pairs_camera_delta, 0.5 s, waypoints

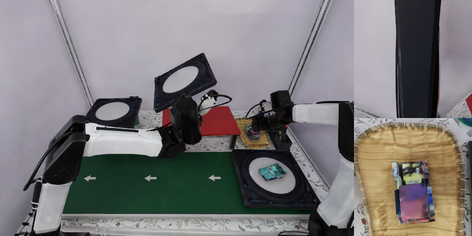R 396 40 845, 0 24 97, 100 -4 1, 78. L 30 -70 648, -6 -65 75, 48 64 60, 21. Camera 667, -2 -80 -60

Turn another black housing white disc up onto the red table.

R: position x=+0 y=+0 z=+0 grip=-1 | L: position x=+11 y=+73 z=+58 rotation rx=-4.1 ry=-17.1 rz=+22.6 grip=-21
